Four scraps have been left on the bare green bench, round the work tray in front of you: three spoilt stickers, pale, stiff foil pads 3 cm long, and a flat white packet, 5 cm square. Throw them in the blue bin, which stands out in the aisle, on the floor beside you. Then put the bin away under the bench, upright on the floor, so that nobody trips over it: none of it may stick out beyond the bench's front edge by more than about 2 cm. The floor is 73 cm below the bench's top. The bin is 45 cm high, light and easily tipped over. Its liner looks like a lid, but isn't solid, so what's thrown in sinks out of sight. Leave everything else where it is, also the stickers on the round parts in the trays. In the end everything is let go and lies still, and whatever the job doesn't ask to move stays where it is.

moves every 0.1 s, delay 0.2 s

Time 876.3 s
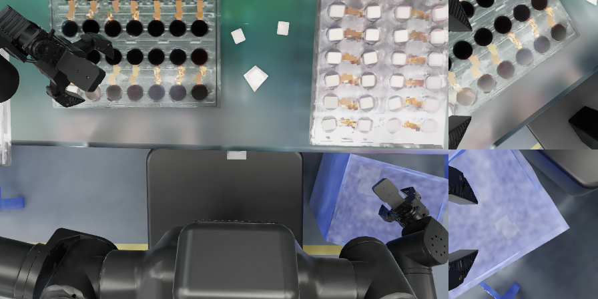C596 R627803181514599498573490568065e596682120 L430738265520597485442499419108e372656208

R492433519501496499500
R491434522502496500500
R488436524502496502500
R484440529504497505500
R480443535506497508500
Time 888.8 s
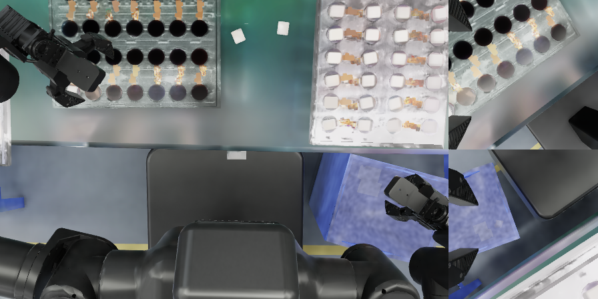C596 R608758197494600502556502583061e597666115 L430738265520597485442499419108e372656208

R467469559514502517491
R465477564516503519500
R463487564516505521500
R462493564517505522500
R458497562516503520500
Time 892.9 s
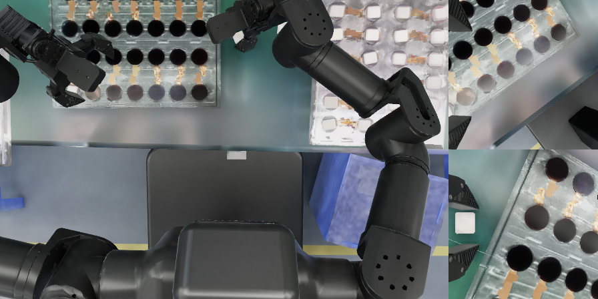C596 R506765294476596490460500592050e581697236 L430738265520597485442499419108e372656208

R500505500
R500500500
hold
hold
hold
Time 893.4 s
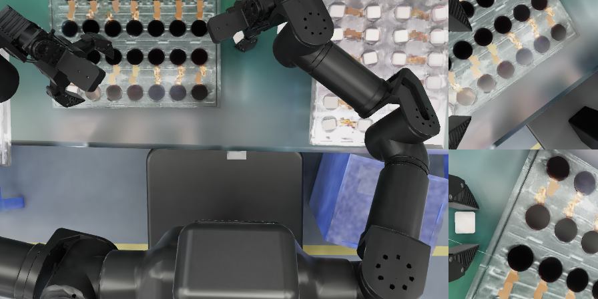C596 R506766295475596490460500592050e581697236 L430738265520597485442499419108e372656208

R500499500500500500464
R500498500500500500464
R500499500500500500472
R501501500500500500487
R501501500500500500487
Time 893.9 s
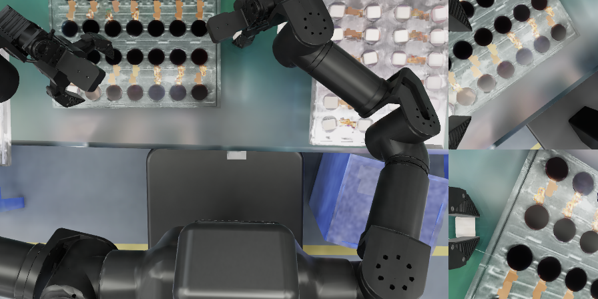C596 R506765295475596490460500592028e581697236 L430738265520597485442499419108e372656208

R501501500500500500487
R501492500501504503490
R501483500503508506490
R507467494504516511490
R513457487504523515490
R530464474500526515490
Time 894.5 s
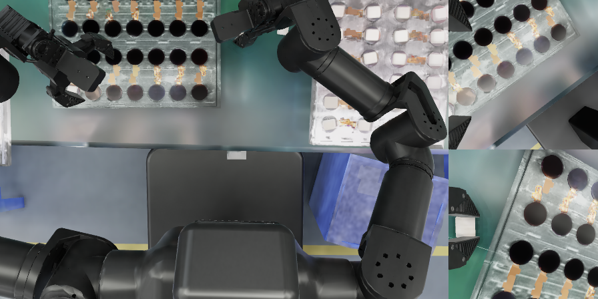C596 R507761294469595495469495595028e586698232 L430738265520597485442499419108e372656208

R541475462495526513490
R550486457493525512490
R551489457493522511490
R554493455493521511490
R553492456495521511490
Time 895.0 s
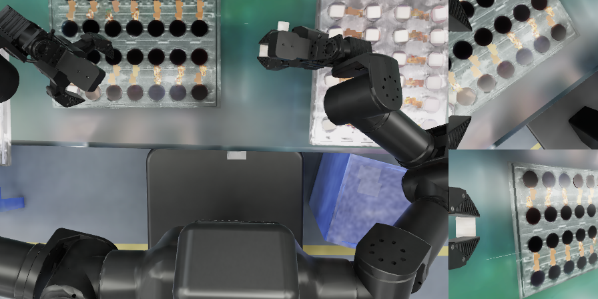C596 R525746280449585509515498599028e605704208 L430738265520597485442499419108e372656208

R554495454495520509490
R554496452495517507490
R551496450495514505490
R551497449495512503490
R549498448494508500490
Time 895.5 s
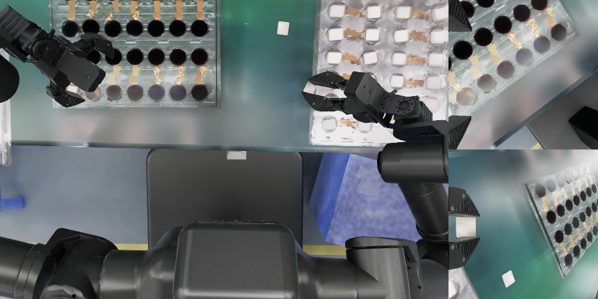C596 R548743260440578519543510590028e612706171 L430738265520597485442499419108e372656208

R548499447493506498490
R546499446492503496490
R545500444491500494490
R544504443490498491490e499454460
R544508443490497489490e501446464
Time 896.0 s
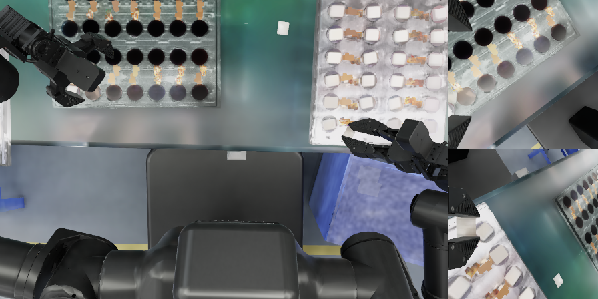C596 R574741231443581516552521583028e605695137 L430738265520597485442499419108e372656208

R543516443490497488490
R542524445490498488490
R539534451492500489490e492464480
R537541456493501489490e494470486
R533549459494502489490
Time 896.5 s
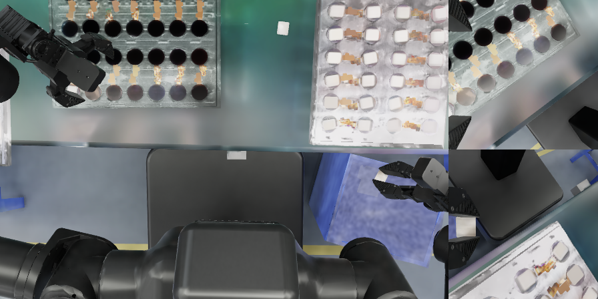C596 R595749206460592501552522582028e602676121 L430738265520597485442499419108e372656208

R528554465496502490490
R524557471497503492490
R522560476498503492490
R521561480499503491490
R520562481499503491490
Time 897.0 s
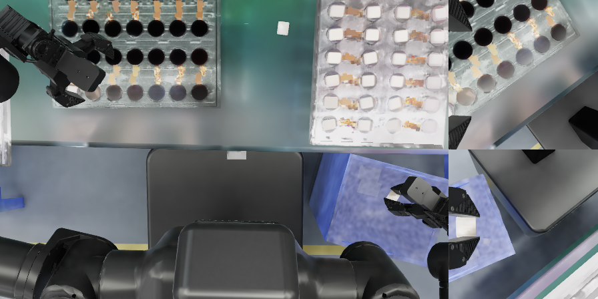C596 R612775189479598496559516579028e600670118 L430738265520597485442499419108e372656208

R520562482499503492490
R520562483499503492490
R518555486499502492490
R516549488500501493490
R511534493500501496490
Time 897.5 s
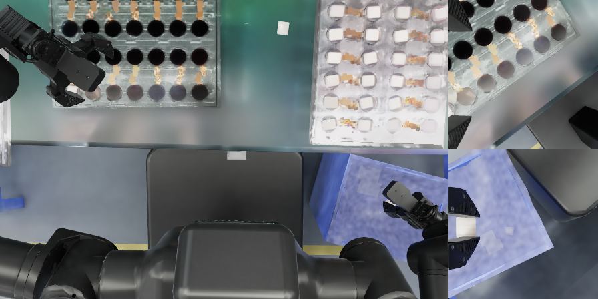C596 R624804180494600496565507576028e601680122 L430738265520597485442499419108e372656208

R507522494499501498490
R504510501
R501503501
R500500502
hold
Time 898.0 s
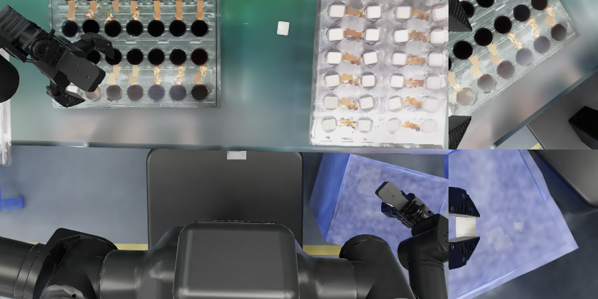C596 R629819176502600495567503575028e600689126 L430738265520597485442499419108e372656208

hold
R501499501501500500522
R500499501501500500522
R498491502500500500518
R495483505500500500507
R490464511500499500500
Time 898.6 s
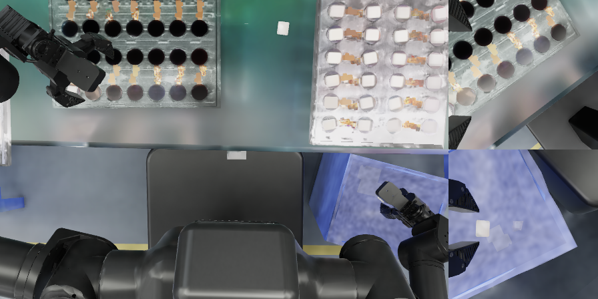C596 R629819177502600496566502575044e600688126 L430738265520597485442499419108e372656208

R486450513500498501500
R484440517
R483437516500497500500
R482436518500497500500
R483435518500497501500
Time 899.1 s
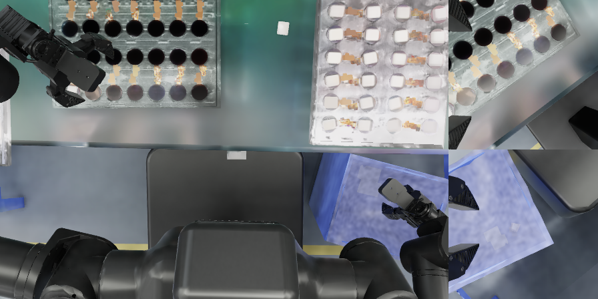C596 R622797183501600495565503576048e599679120 L430738265520597485442499419108e372656208

R483436520501497501500
R482437522501498501500
R478441528503498503500
R476444534505498505500
R475451542507500508500
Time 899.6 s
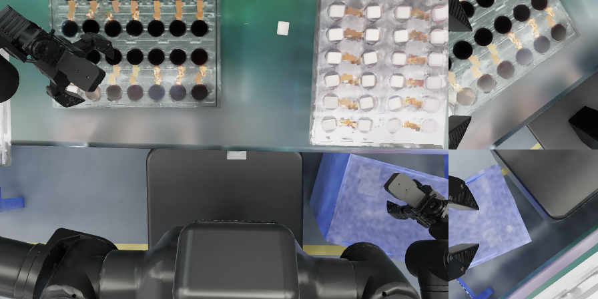C596 R612765192498600495562505579048e600669117 L430738265520597485442499419108e372656208

R474457550510500509500
R472466557513501511500
R470474560514502513500
R469483563515503515500
R468490565516503516500
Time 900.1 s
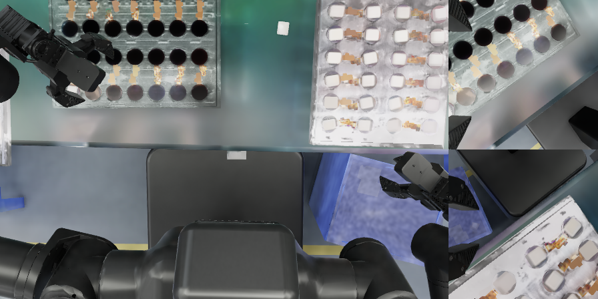C596 R597744214480598509562505578048e604679124 L430738265520597485442499419108e372656208

R467495565516502516500e500541533
R466498564515502515500e497538533
R465499561513500512500
R462500560511497511500
R459501558509494508500
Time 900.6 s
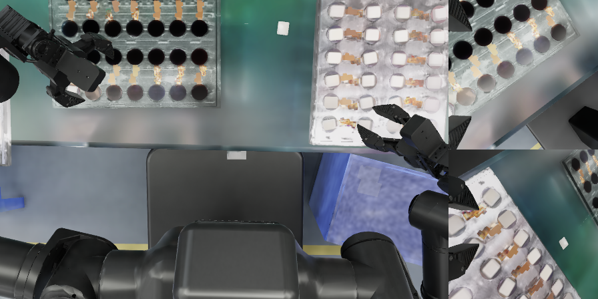C596 R581741246457584534565502576048e605699141 L430738265520597485442499419108e372656208

R458502557507493506500
R454503554505489502500
R454505553503487499500
R452506550501484495500
R451506549500482493500
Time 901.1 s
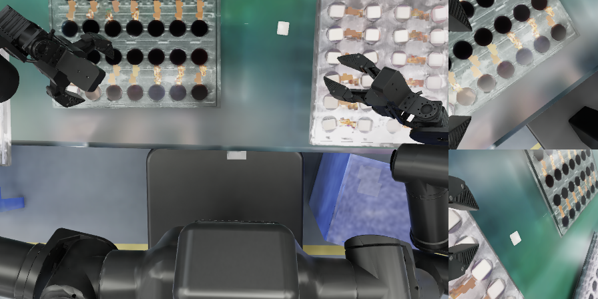C596 R560743273444574537555499584048e607709168 L430738265520597485442499419108e372656208

R453509549499480488500
R454513548498478485500
R467516535496481483500
R480519522494485481500
R491515511494491485500
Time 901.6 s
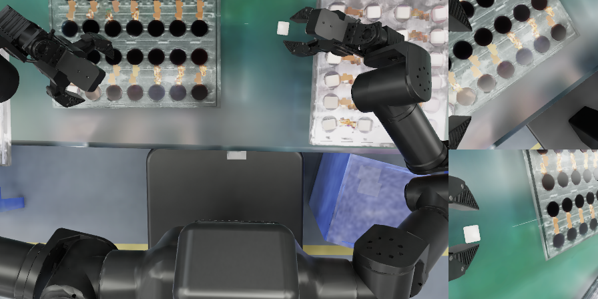C596 R537751295450585516524496597048e606704207 L430738265520597485442499419108e372656208

R495509505496495490500
R499504503499498495500
R498501501
hold
hold
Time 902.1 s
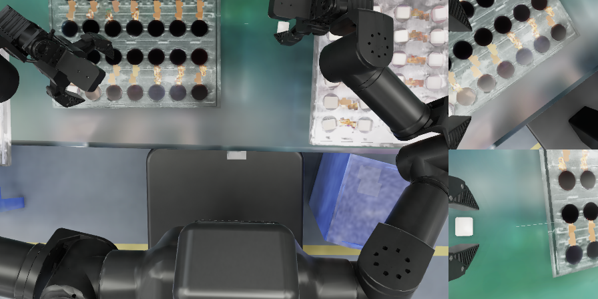C596 R533756299466594505512499599048e599699224 L430738265520597485442499419108e372656208

R501508501
R502517502
R502521500498500501500
R501519500
R500511501
R499504499
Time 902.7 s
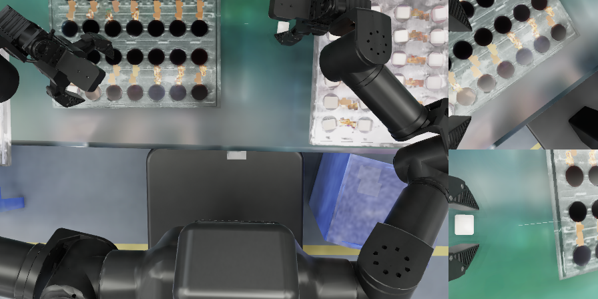C596 R534762300466594504511500599048e598700223 L430738265520597485442499419108e372656208

hold
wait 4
R498502500
R498503499
R499504499
R500505499
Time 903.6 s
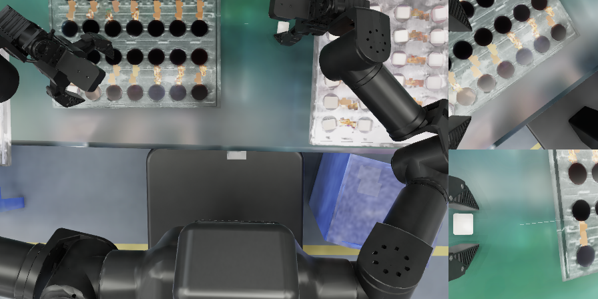C596 R534765300466594504511500599048e597701223 L430738265520597485442499419108e372656208

R500505500
R500505500
R501505500
R500500500
R500500500
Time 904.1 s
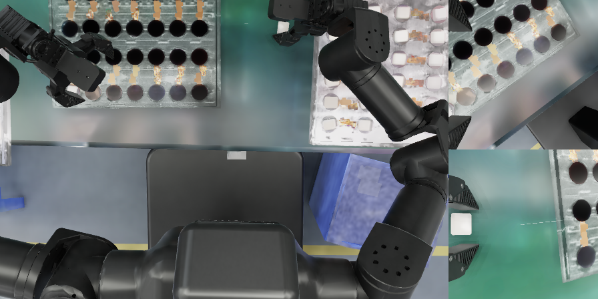C596 R533766300465594504511500599049e597702223 L430738265520597485442499419108e372656208

hold
hold
R501500500500500500465
R501499500500500500465
R501499500500500500473
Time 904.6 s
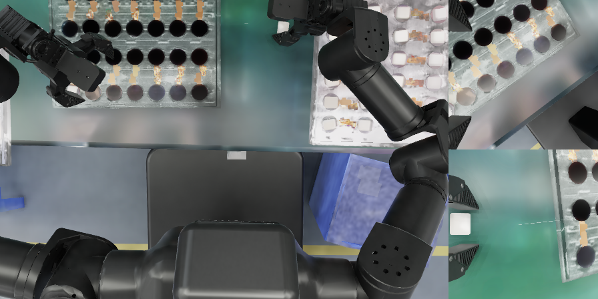C596 R533765300465594504511500599045e597702223 L430738265520597485442499419108e372656208

R502501500500500500487
R502501500500500500487
R502501500500500500487
R501501499
R501501499
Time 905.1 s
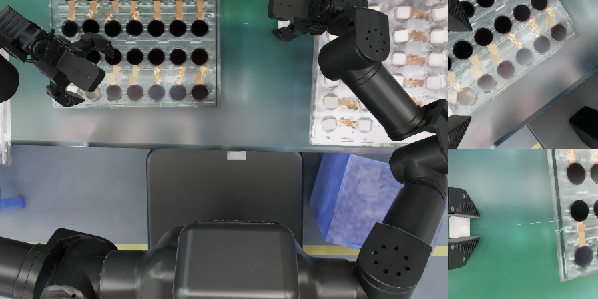C596 R533765300465594504511500599028e597702222 L430738265520597485442499419108e372656208

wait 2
R501491499503504503490
R501480499505507506490
R507462487508514513490
R513450476510520518490
R527463457506519517490
R534477445502517515490
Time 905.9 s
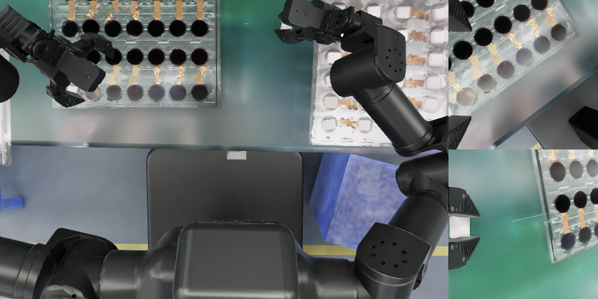C596 R535754298455587518527494596028e602704211 L430738265520597485442499419108e372656208

R540487439500515512490
R540490438500514511490
R540493437497511507490
R540495435495509503490
R539495437493506499490
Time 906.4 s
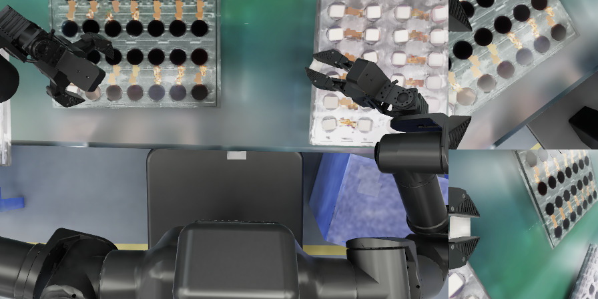C596 R552743271443574535553500585028e608709169 L430738265520597485442499419108e372656208

R538496436491504497490
R537497437489501494490
R537499435487500491490
R538501436485499489490
R537503436484498488490
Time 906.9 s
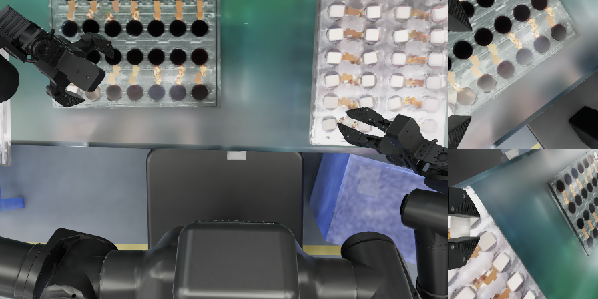C596 R571741239448581526558511580028e604697138 L430738265520597485442499419108e372656208

R538511439486499487490
R538518440488500487490
R537530443491503488490e477455465
R537538448494505488490e473460469
R534547453497507489490
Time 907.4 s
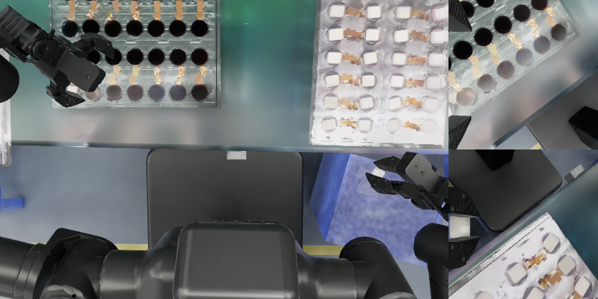C596 R591747209468595506561516578028e601677121 L430738265520597485442499419108e372656208

R531553460501508490490
R527559467504508491490
R526562472506508491490e484500493
R524564476507509491490e492507498
R523564476507509491490
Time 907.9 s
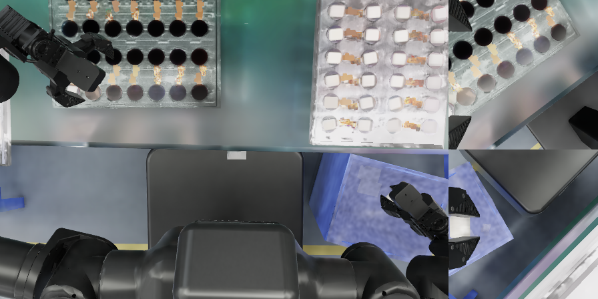C596 R610773191490599512571499570028e588668111 L430738265520597485442499419108e372656208

R522565479508508490490
R523565481508508490490e499529509
R520559484507508492490e506528512
R518553486505506492490
R511538491504504495490
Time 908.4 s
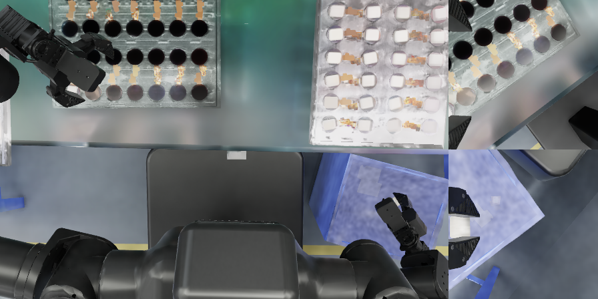C596 R624805181512596527578474556028e585677112 L430738265520597485442499419108e372656208

R506525496503503497490
R503511500e507505506
R499504503e508499503
R498501502
R498500501
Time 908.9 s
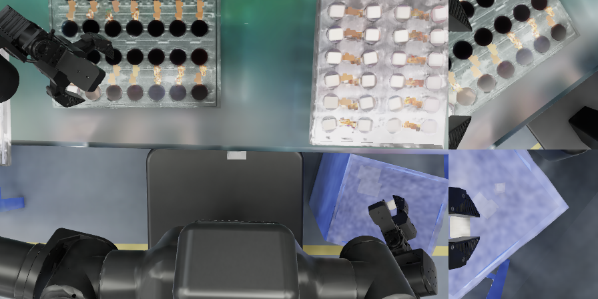C596 R630819177521593530579465550028e586686116 L430738265520597485442499419108e372656208

hold
hold
R499500502
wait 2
R500499501500500500540
R500499501500500500540
R501501492497496500535
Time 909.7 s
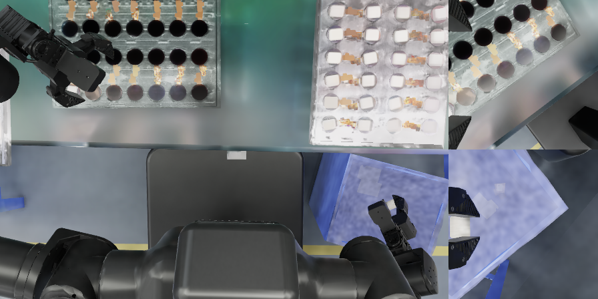C596 R629819177521593530579466550028e587686117 L430738265520597485442499419108e372656208

R501502484494493499517e517489502
R503503466487486496506e524482502
R502503453481480495500
R502503445479477493500
R502503444479477491500
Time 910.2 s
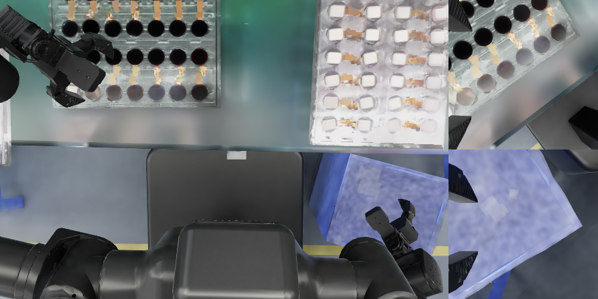C596 R630819168521595522570470565069e593682118 L430738265520597485442499419108e372656208

R501504442479478489500
R500505443481478488500
R499517450485483490500
R498528458489488492500
R499527479495493495500
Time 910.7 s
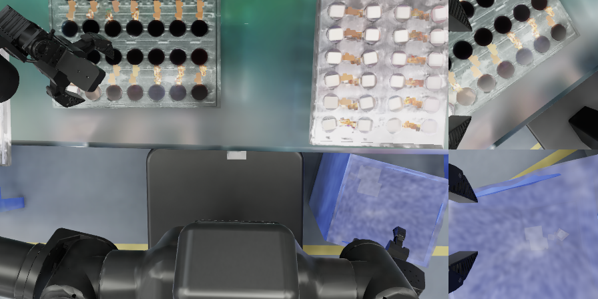C596 R633822140536593499534488593069e598678119 L430738265520597485442499419108e372656208

R498521490498497498500
R500511499
R499504500
hold
hold
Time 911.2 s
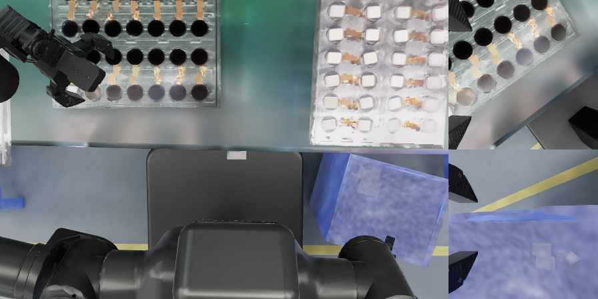C596 R633831131543590495525493597069e595688122 L430738265520597485442499419108e372656208

hold
R498507497
R497515493
R496524494
R497529498
R498530503501501500471
R499529504501501500471
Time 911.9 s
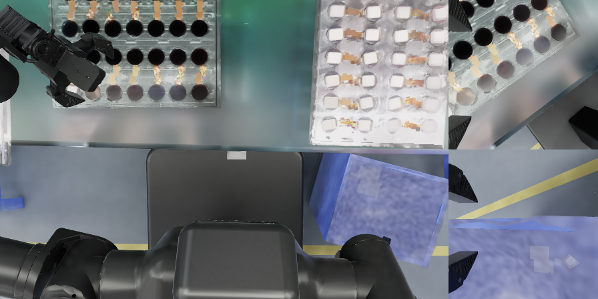C596 R632838129543590496524493597069e592693124 L430738265520597485442499419108e372656208

R500523503500500500478
R500518502500500500491
R500510502500500500460
R500504501500501500460
R500501500500500500470
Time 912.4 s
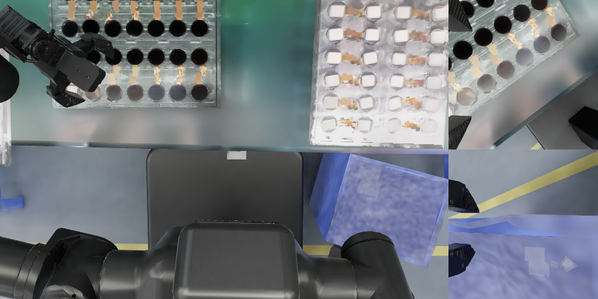C596 R632849129543590496524493597036e588705132 L430738265520597485442499419108e372656208

R500500502501500500487
R501500503501500500487
R501500503501500500487
R501499503
R501499503
R502500502
R502500501
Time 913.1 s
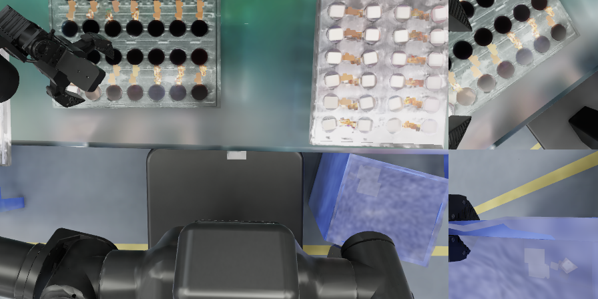C596 R631850129542591496525493596014e588706133 L430738265520597485442499419108e372656208

R502500502
R502500502
R502500502
R502500502
R502495504
R502490505
R503485508
R505482507
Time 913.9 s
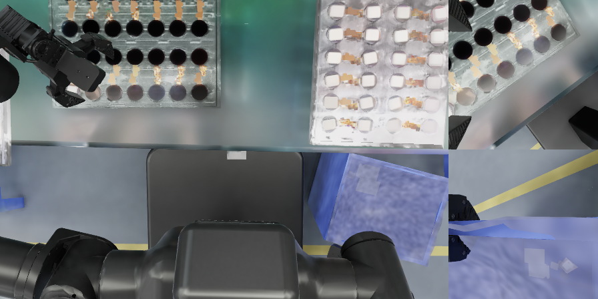C596 R630849131541591497525492596014e588705132 L430738265520597485442499419108e372656208

R505486518500498499490
R504492529501497499490
R504497542502497499490
R504498548502497499490
R504499554503496498490
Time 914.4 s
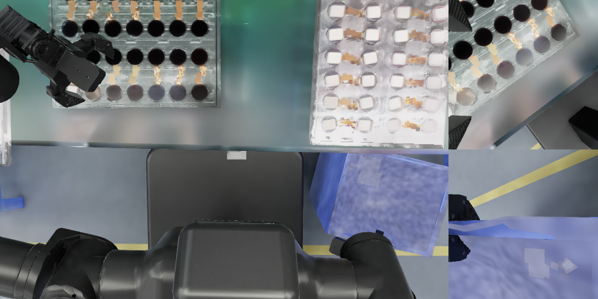C596 R631844140542591498523492597014e592700130 L430738265520597485442499419108e372656208

R504500555503496498490
R503500555503497499490
R504499554503497499490
R505499556503496499490
R505499556503496498490
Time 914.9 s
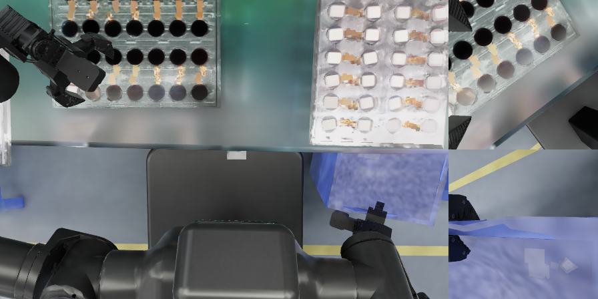C596 R631844166542590504517488598014e595704136 L430738265520597485442499419108e372656208

R504499557503496498490
R503499557503497499490
R505499556503497499490
R505498555503496499490
R504498550503497499490
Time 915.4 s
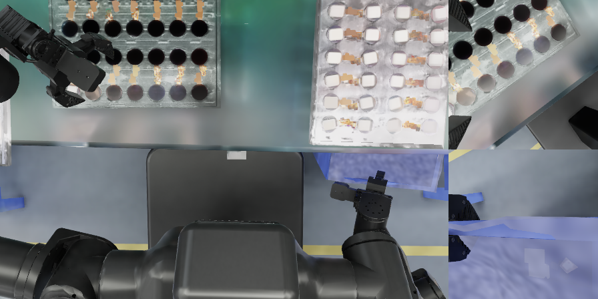C596 R631845192543590510511484598014e597709145 L430738265520597485442499419108e372656208

R504499545502497499490
R504501536
R504502530502499499490
R504506523
R503509520
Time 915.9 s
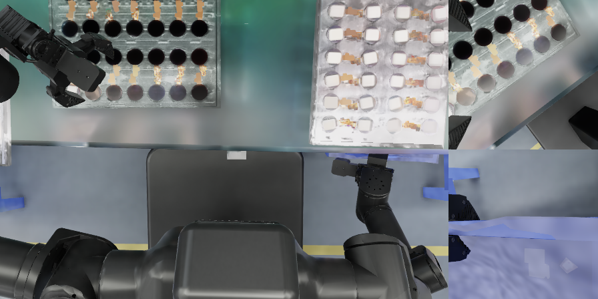C596 R632846212542589515506481598014e597714156 L430738265520597485442499419108e372656208

R502508514
R502505511
R502504508
R502504506
R501502505
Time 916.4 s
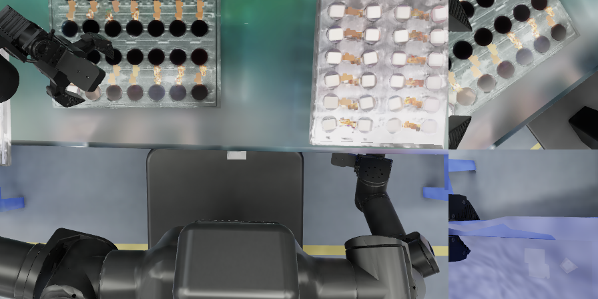C596 R632850218542589516506480598014e595718163 L430738265520597485442499419108e372656208

R502499504
R502498503
R502498503
R502498503
R502498503
R502498503
R502499502
R501499502
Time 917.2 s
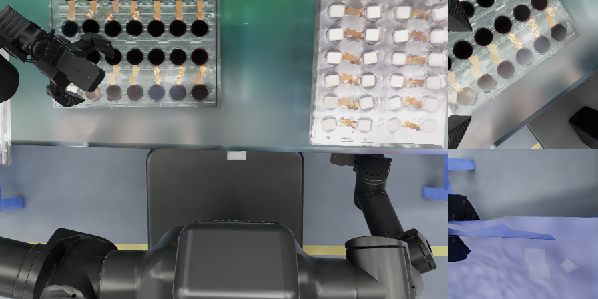C596 R632851219542589516506480598014e594718164 L430738265520597485442499419108e372656208

hold
hold
hold
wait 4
R500501501501500499521
R501501502502499499521
